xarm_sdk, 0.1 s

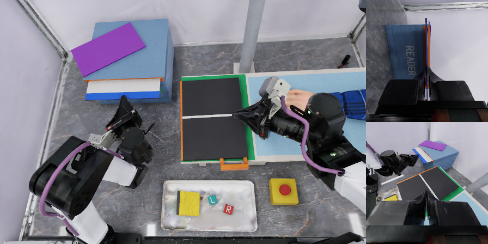R 308 -58 239, 45 88 -14, 89 -45 1, 0. L 398 276 144, 79 62 0, 0 0 100, 4. Camera -4 4 835, 43 11 -89, 6 -99 -10
right.set_servo_cartesian([308.5, -57.5, 239.3, 175.7, -82.1, 67.2])
right.set_gripper_position(0)
left.set_servo_cartesian([398.3, 276.2, 144.4, 89.9, 0.1, 128.0])
left.set_gripper_position(37)

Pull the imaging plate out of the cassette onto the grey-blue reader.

right.set_servo_cartesian([308.5, -57.5, 239.3, 175.9, -82.1, 67.0])
left.set_servo_cartesian([421.8, 275.1, 142.6, 90.4, -0.2, 128.0])
left.set_gripper_position(0)
